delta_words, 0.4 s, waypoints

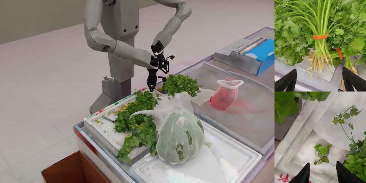R 108 1006 1499, -2 99 -16, -17 -16 -97, 41. L 240 968 1696, 43 80 -42, -36 -27 -89, 68. Base. Camera 1082, 0 56 83, 100 0 0

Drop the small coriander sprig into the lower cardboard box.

R right 0 tipaway 0 close 2 L left 5 down 12 away 2 ccw 3 open 1 B500500500
